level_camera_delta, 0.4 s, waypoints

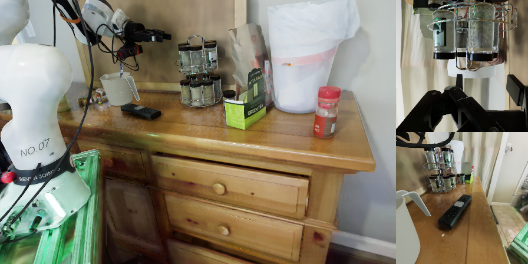R -138 96 1012, 89 21 -40, 41 1 91, 58. Camera 354, -4 45 89, 100 10 0

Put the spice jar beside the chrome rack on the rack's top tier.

R500502501500500500499
